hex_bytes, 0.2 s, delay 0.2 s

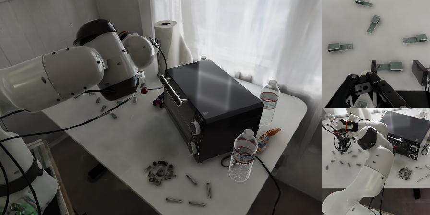R -319 625 996, -74 67 6, 9 1 100, 60. Camera 647, -5 62 78, 100 9 0

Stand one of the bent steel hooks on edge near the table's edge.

7FE7FF8068008008004FF
